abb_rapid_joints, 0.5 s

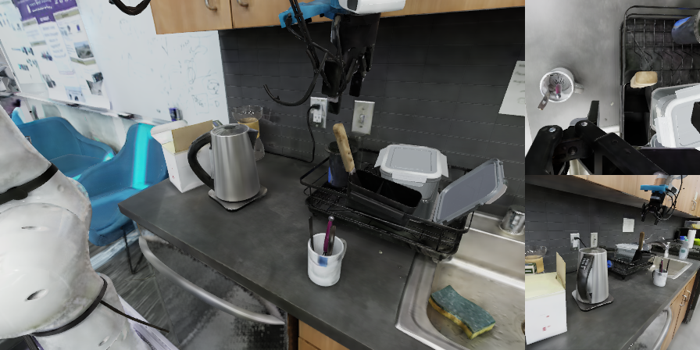R joints -31 -11 1 -110 11 106 63, 483 -231 358, 18 12 -98, 98 -11 16, 86. Camera -56 -413 500, 71 52 -47, 56 -82 -6
MoveAbsJ [-31.3,-10.6,0.6,-109.8,11.3,105.6,62.7], vmax, fine, tool0;
g_MoveTo 85.9;

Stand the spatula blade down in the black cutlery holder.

MoveAbsJ [-31.7,-14.4,-0.7,-111.8,11.1,102.1,60.2], vmax, fine, tool0;
g_MoveTo 85.8;
